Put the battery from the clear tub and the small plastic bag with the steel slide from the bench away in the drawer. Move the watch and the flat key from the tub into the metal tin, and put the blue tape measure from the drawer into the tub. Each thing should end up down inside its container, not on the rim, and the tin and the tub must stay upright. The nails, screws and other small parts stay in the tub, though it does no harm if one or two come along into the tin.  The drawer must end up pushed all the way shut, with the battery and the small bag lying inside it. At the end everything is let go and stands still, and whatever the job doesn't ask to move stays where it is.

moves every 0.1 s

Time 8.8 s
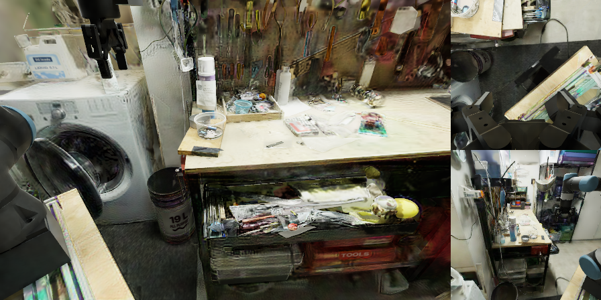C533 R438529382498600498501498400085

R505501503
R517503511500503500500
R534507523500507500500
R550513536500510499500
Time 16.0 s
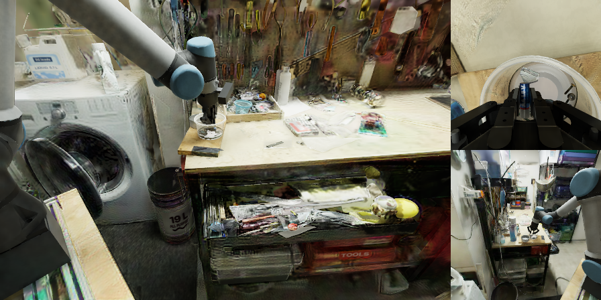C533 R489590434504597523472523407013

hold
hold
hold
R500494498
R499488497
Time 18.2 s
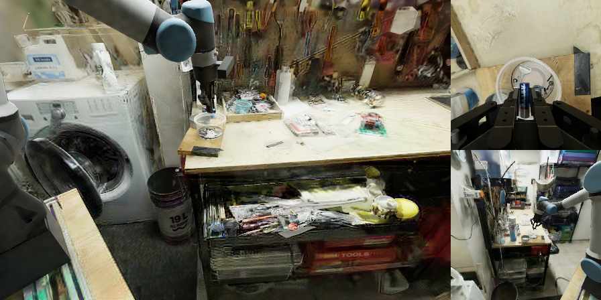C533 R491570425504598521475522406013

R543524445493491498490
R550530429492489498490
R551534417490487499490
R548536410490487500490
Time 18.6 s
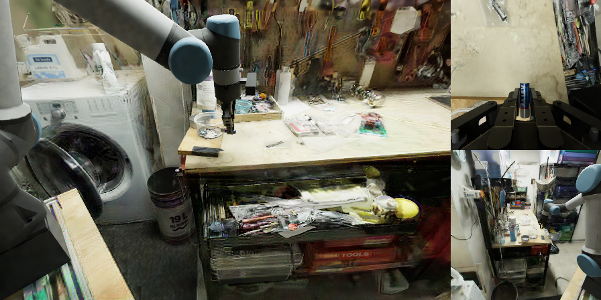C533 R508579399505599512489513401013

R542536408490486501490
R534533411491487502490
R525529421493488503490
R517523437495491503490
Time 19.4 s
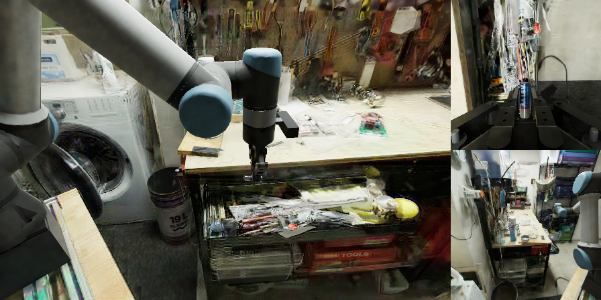C533 R522592362501600501507501400013

R499504500
R499504500
R499503500
hold
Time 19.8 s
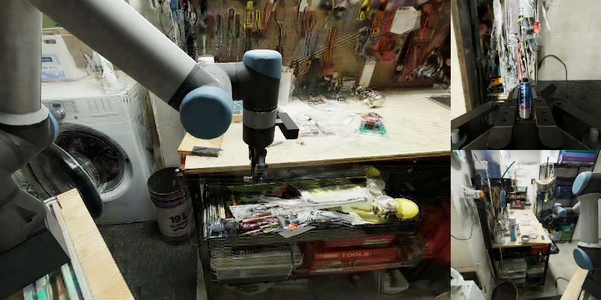C533 R522593361500600500507500400013

hold
R502511500
R506540500
R509577499
R505605499
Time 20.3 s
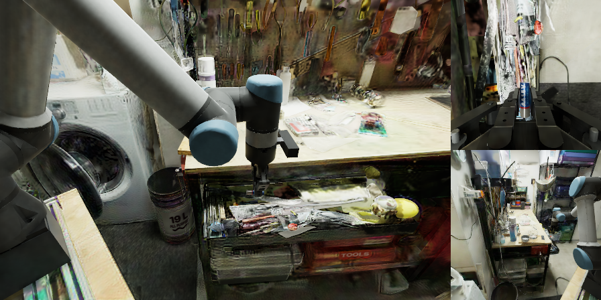C533 R525610361500600500507500400013

R498612498
R491600498
R490569498
R493532499
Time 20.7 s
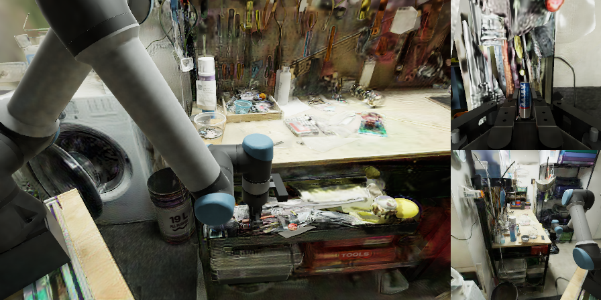C533 R522642361500600500507500400013

R497508499
hold
hold
hold
R500500499500500500514
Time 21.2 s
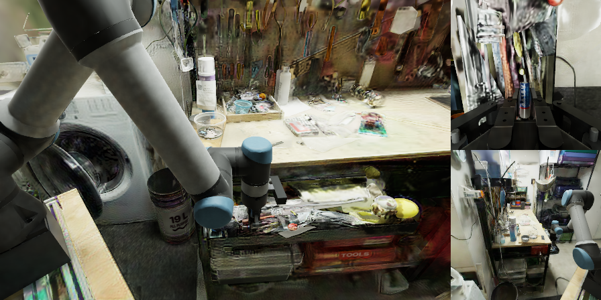C533 R522643361500600500507500400013

R500500500500500500506
R500500500500500500506
hold
hold
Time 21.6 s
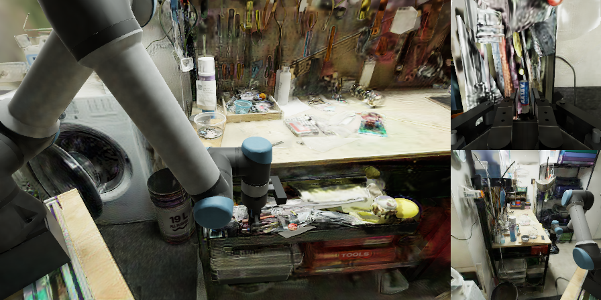C533 R522643361500600500507500400019

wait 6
R500494500
R500488500
R500467500
R501450500
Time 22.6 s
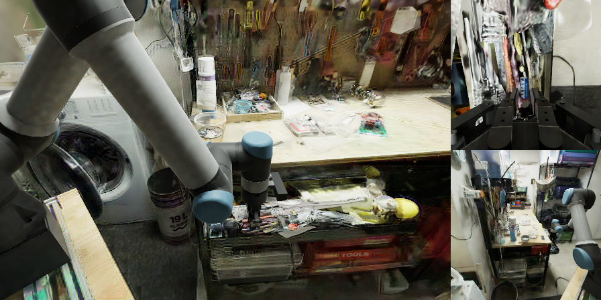C533 R522637361500600500507500400019

R501437500
R501437500
R500440501500508500481
R500442503500516500481
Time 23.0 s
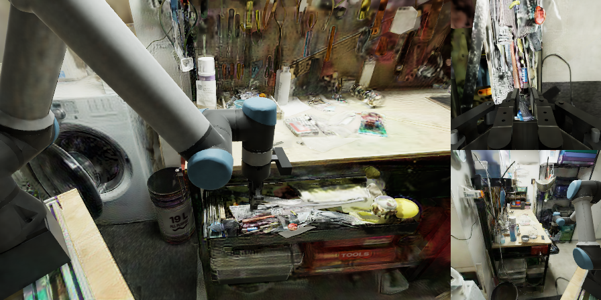C533 R522615361499600500502500400009

R499444507500523500483
R499444511500523499500
R498445516500523499500
R497446519500522499500
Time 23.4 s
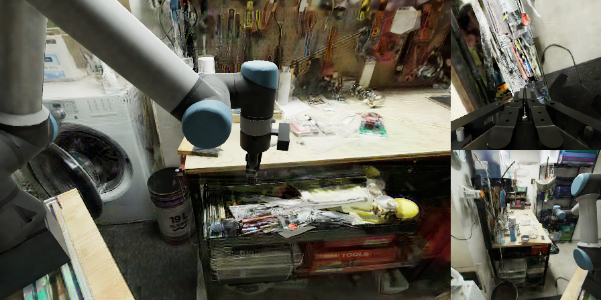C533 R520596365499600500473500404001

R495446524500523499499
R494447528500523499499
R497464520500515499499
R500483509500506499499
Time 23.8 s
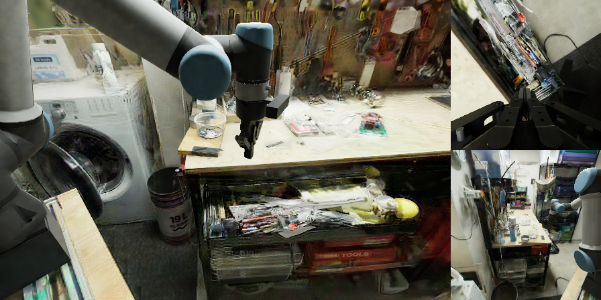C533 R518581372499600500451500413001

R502496501
R501497501
R501497501
R501497501
R501498501
hold
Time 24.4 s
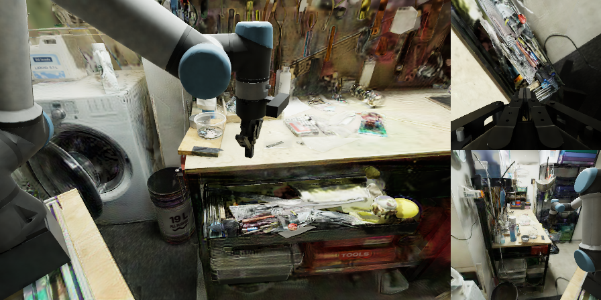C533 R518581372500600500451500413001

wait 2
R498498508
R492495530503502498499
R481492560506505496499
R468489585509507495499
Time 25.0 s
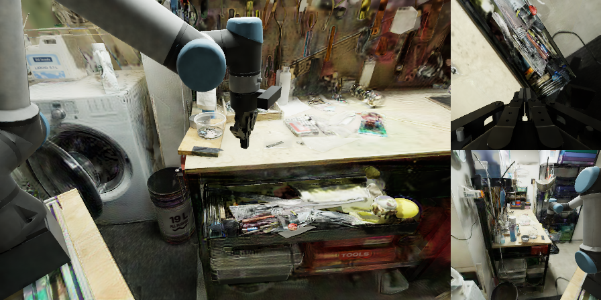C533 R516579382502600503449504414001

R456487598511508496499
R448485598512508497499
R445486589512508499499
R450488571510506500499
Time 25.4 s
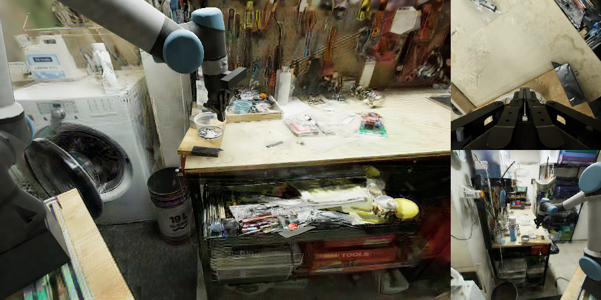C533 R499574417508598517442518421001

R464493546507503501499
R482497521503501500499
R495501505
hold
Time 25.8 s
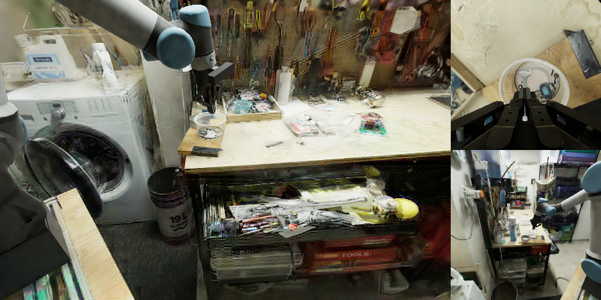C533 R491571428509597522439523424001

R499502499
R499502499
R499502499
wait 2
R503522505
R506561514
R506578516500499501499
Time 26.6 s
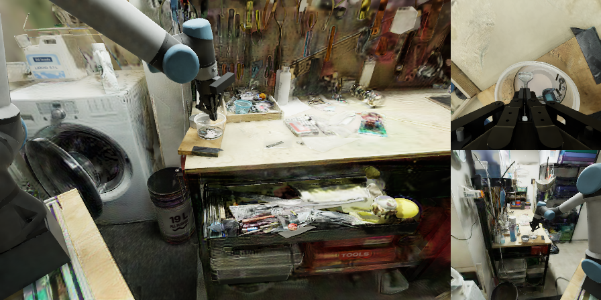C533 R492584431509597522439523424001

R502553510
R499517503
R498502501
R498502500
R498502500
R498502500
R499502500
R499502500
R499502500
R499502497496500501499
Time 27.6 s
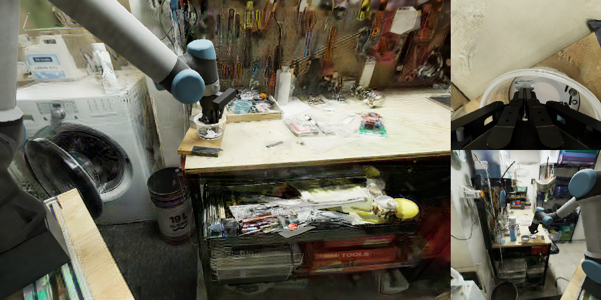C533 R492592432508597522440522423001

R499502495493500501499
R499502493491500501499
R499502494492500501499
R499502495493500501499
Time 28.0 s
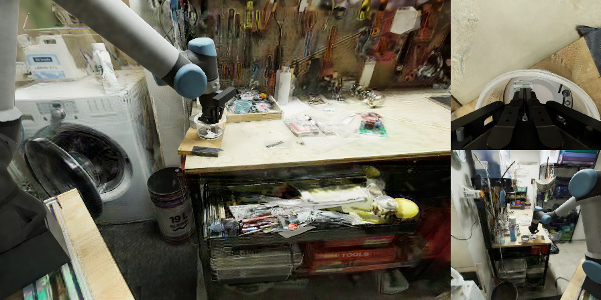C533 R492592430507599513440515422001

R500502496493500501499
R500502496493500500499
R500501496493500500499
R500501497494500500499
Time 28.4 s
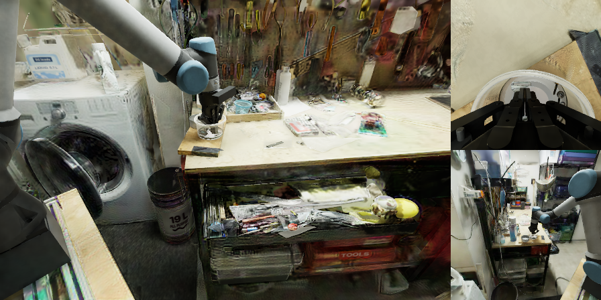C533 R492592429507600506440509421001

R500501497495500500499
R501501498497500500499
R500501498497500500499
R500501498497500501499
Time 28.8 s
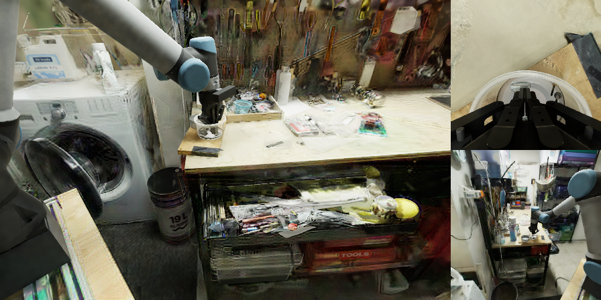C533 R492592428507600501440505420001

R500501497497500501499
R501501497497500501499
R501501497497501501499
R501501497496501501499
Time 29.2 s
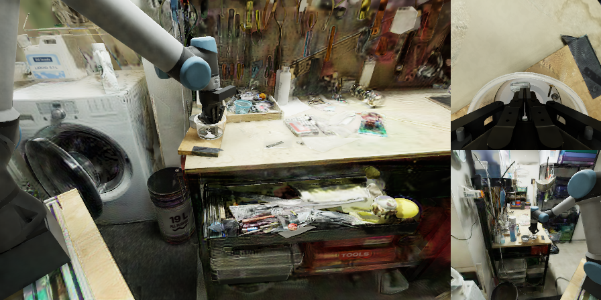C533 R492592427506600497439501421001

R501501497496500501499
R501501498496500500499
hold
hold
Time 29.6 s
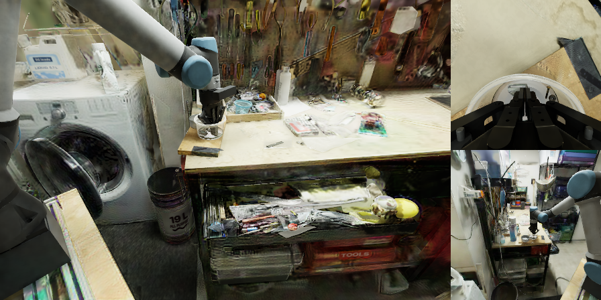C533 R492592426506600493439498421001

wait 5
R500497500
R500493500
R499493501501498500499
R499494502501496499499
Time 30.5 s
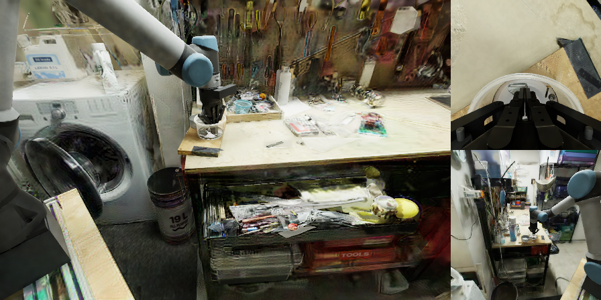C533 R492591426505600493440498420001

R499496503501495499499
R499496502501496499499
R499497502501496499499
R499497503501497498499
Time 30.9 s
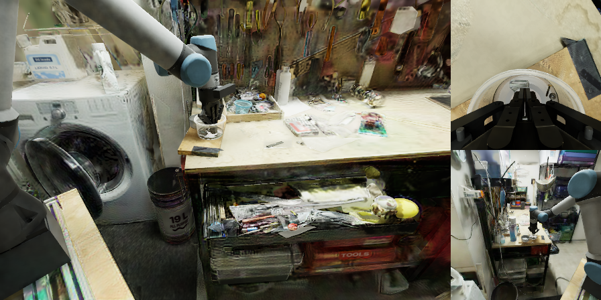C533 R491591427506600494444499417001

R499497503501496498514
R498497502501496499513
R498496502501496499511
R498496502501497499500
